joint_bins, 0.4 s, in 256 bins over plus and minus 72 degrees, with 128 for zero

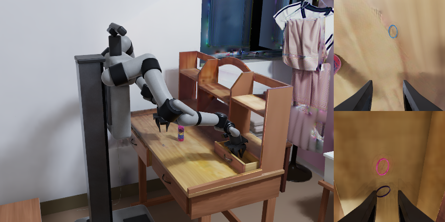R joints -17 53 -27 -95 -34 15 -59, 495 -338 24, 25 0 -97, 97 -1 25, 24. L joints -39 37 -94 -134 -47 78 -67, 235 12 74, 5 -1 -100, -95 30 -5, 33. Camera -432 -1626 831, 36 87 -34, 92 -39 0

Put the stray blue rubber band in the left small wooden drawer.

128 128 128 128 128 128 128 67 134 111 125 147 132 127 131 96
